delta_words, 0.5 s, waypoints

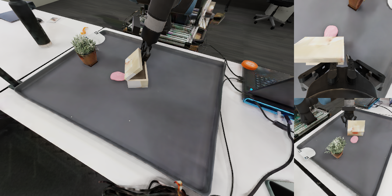R -17 351 488, -30 95 -2, -8 0 100, 28. Camera 408, 2 80 59, 100 -3 0

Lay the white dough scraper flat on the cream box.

R right 25 up 22 tipaway 0 open 1
